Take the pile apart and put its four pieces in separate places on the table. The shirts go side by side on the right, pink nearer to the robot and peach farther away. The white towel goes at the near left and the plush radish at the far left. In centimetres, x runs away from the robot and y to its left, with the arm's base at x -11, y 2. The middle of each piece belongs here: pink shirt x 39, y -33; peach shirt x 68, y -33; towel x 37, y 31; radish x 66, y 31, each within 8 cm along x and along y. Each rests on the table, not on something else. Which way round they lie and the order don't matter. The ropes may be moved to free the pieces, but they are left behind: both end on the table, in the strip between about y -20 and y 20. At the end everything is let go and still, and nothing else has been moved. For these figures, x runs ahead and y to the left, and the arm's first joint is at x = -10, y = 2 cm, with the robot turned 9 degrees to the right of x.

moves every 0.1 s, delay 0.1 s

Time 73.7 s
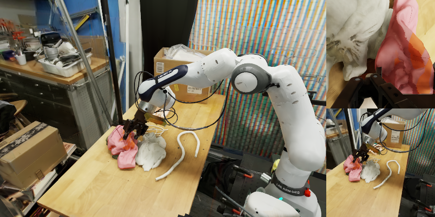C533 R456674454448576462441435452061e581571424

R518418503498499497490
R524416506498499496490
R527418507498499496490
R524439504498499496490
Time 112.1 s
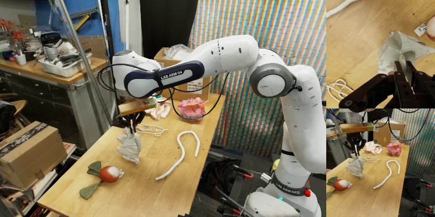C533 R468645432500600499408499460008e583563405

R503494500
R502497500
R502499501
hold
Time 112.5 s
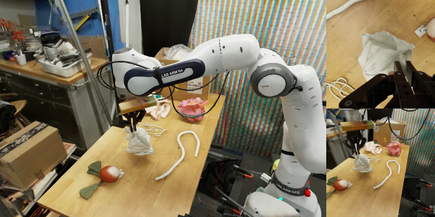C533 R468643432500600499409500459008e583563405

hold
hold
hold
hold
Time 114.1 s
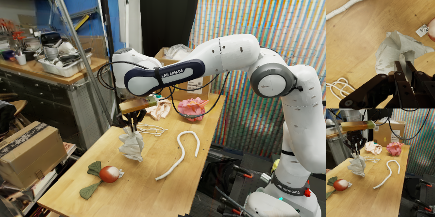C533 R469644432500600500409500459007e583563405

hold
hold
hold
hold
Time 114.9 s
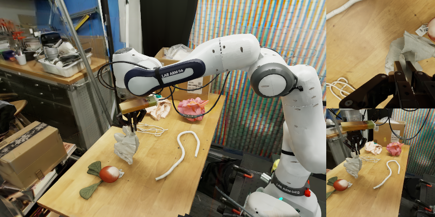C533 R468644432500600500409500459007e583563405

hold
hold
hold
hold
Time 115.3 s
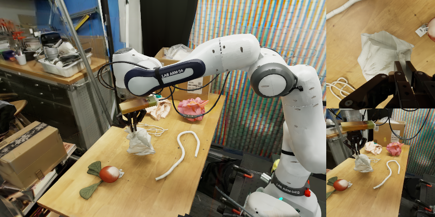C533 R468644432500600500409500459007e583563405

hold
hold
hold
hold
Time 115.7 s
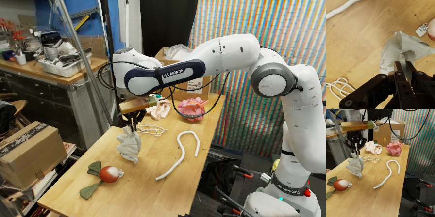C533 R468644432500600500409500459007e583563405

hold
hold
hold
hold
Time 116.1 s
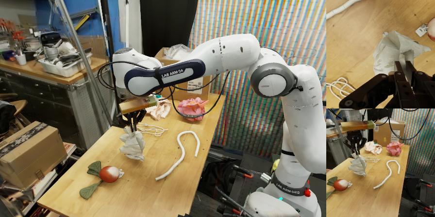C533 R468644432500600500409500459007e583563405

hold
hold
hold
hold
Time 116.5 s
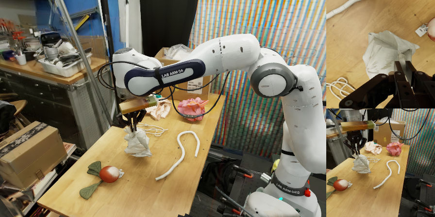C533 R468644432500600500409500459007e583563405

hold
hold
hold
hold
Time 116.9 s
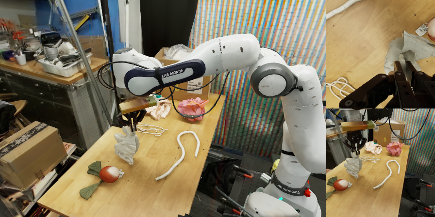C533 R468644432500600500409500459007e583563405

hold
hold
hold
R507499486500494500494
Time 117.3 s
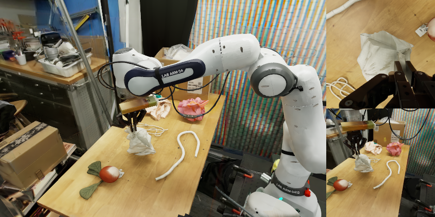C533 R468644432500600500409500459007e584563405

R515499474500487500494
R518498470500485500494
R524497466501482500494
R527496466502479501494
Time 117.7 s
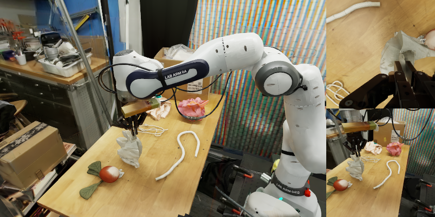C533 R471644423501600498414499449007e587560403

R525497472502481501494
R527497471502480501494
R527498469502479501494
R524499474502481501494
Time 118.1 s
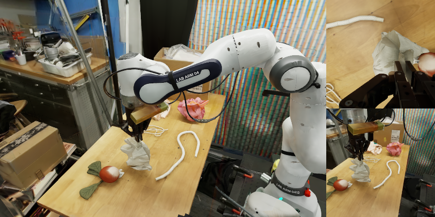C533 R478643412501600498426499433007e593556400

R523500472502479501494
R523502470502477501494
R517502478502482501494
R516505475502484501494
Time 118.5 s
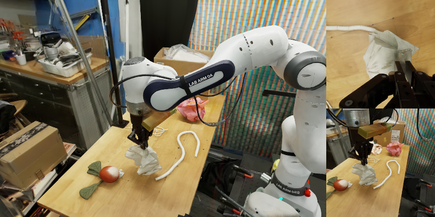C533 R484643402501600498440499420007e599553398

R515507472502484501494
R515510468502484501494
R512515465502484502494
R509519465502484502494
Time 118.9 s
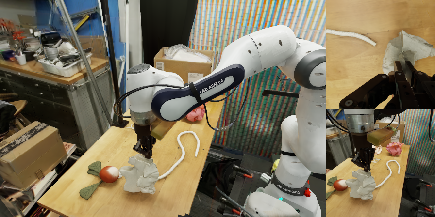C533 R488646391501600498452499412007e602552396

R507522465502484502494
R504517476502488501494
R501519477502490501494
R497522477501492501494
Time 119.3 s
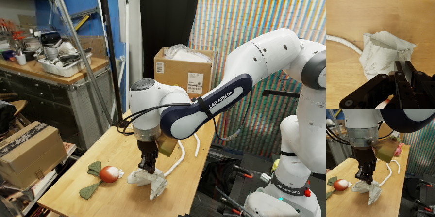C533 R491652380501600499463499407007e603552394

R495528473501492501494
R494525478501494501494
R492530478501495501494
R490533478502496501494
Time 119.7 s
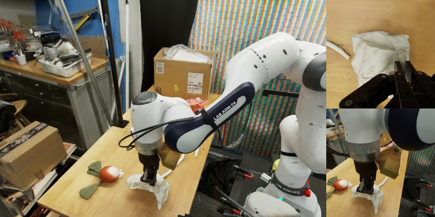C533 R492659371501600498469499405007e601552392

R489537475502496501494
R489531480
R489534479
R488536480
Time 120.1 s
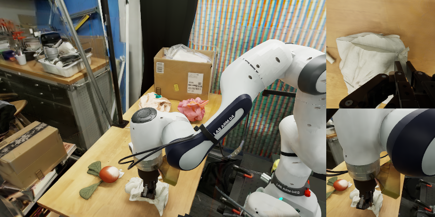C533 R491668364500600499474499403007e596555391

R488539479
R489534482
R489532485
R491532489
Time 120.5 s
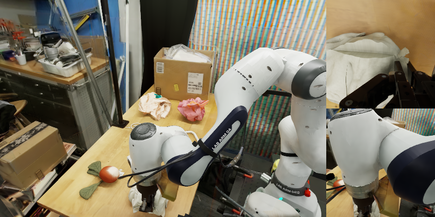C533 R490676358500600499474499403006e591557389

R490531490
R489526491
R488520492
R488515493
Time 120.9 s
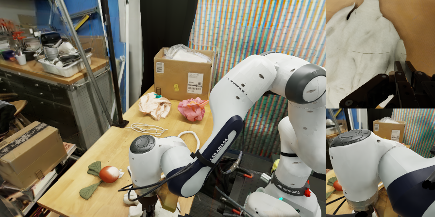C533 R490684356501600499474499403006e587560388

R488512494
R487512494
R487511494
R487511494
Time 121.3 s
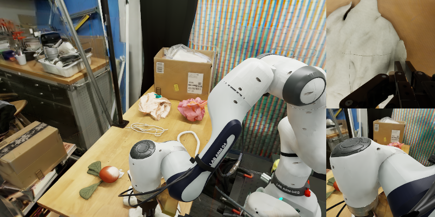C533 R490687354501600499474499403006e586561387

R488511494
R488509496501501501519
R488507497501501501519
R488505498501501500519
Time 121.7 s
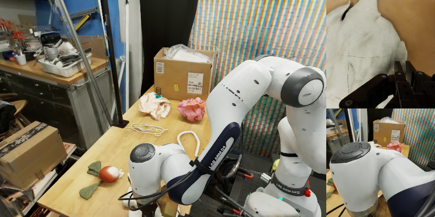C533 R490688353500600499474499403016e585562387

R488504499501501500510
R488504499
R491504500
R494504500
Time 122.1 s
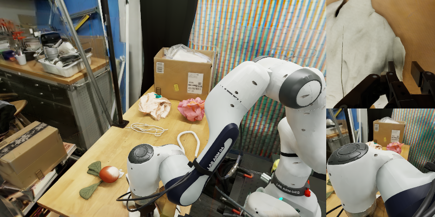C533 R487689353500600499474499403026e583563387

R498502500
hold
R502498501
R503497501
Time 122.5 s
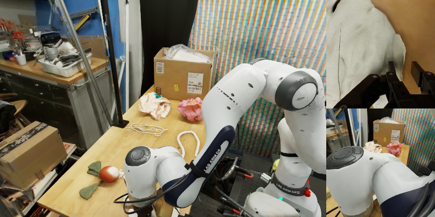C533 R486690353500600499473499404026e582564387

R503498501
R503498501
R503498501
R502498500
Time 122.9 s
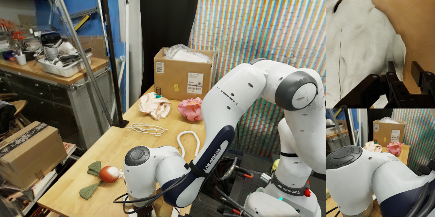C533 R486690353501600500473500404026e582564387

R502498500
R502498500
R502498501
R502498501
R502499501
hold
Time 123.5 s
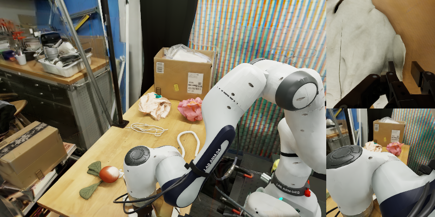C533 R486689353501600500473500404026e582564387

hold
R502501501
hold
hold
hold
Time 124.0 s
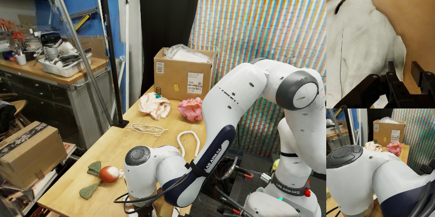C533 R487689353501600500473500404026e582563387

R500478502
R500457504
R503439513
R505430520
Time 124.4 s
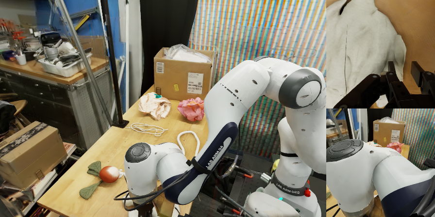C533 R487682354500600501473501404026e586561388

R507431530498500500506
R510436535497499499506
R513442539496499499509
R514445540496498499500
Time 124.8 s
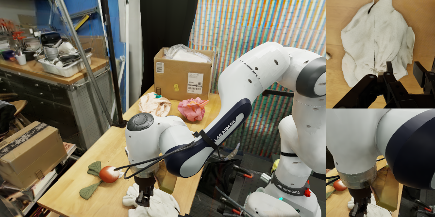C533 R489661365499600503471503404032e597554390

R515447539496498499507
R515446539496497499500
R514446538496497499507
R513446538496497499500
